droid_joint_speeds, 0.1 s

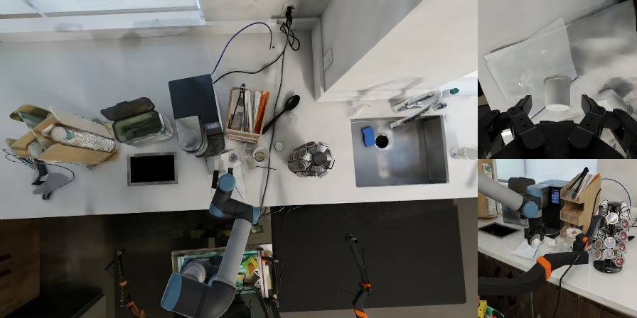R joints -204 -79 114 -124 -90 -102, 513 -83 62, 0 0 -100, 98 -22 0, 78. Camera 547 -138 1470, 6 0 -100, -7 -100 0

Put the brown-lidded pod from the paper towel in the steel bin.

[0.00, 0.00, 0.00, 0.00, 0.00, 0.00, 0.08]
